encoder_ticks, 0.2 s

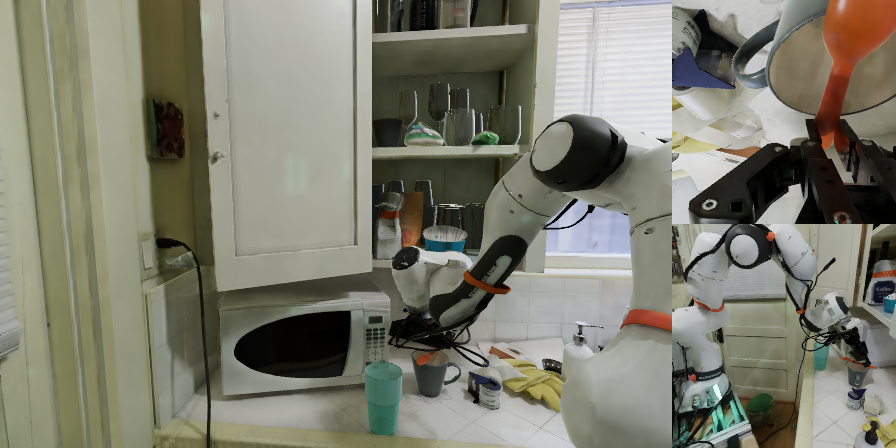R joints -56 29 38 -115 -81 138 108, 607 -296 129, 21 -56 -80, 93 36 0, 19. Camera -71 447 573, 85 -52 -11, -52 -85 -1
1412,2381,2481,743,1128,3623,3276,19

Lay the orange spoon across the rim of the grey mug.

1424,2401,2475,757,1117,3617,3284,0
